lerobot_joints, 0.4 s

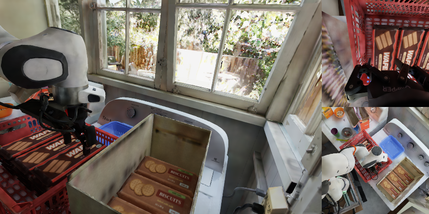R joints 8 -9 1 -157 0 149 -7, 385 62 135, -1 0 -100, -26 97 1, 88. Camera 240 -392 482, 70 60 -38, 68 -73 11
{"j1.pos": 7.7, "j2.pos": -8.8, "j3.pos": 1.2, "j4.pos": -157.3, "j5.pos": 0.1, "j6.pos": 149.2, "j7.pos": -6.6, "grip.pos": 99}

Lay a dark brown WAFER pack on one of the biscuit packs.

{"j1.pos": 7.7, "j2.pos": -8.8, "j3.pos": 1.7, "j4.pos": -157.7, "j5.pos": 0.1, "j6.pos": 150.0, "j7.pos": -5.6, "grip.pos": 99}
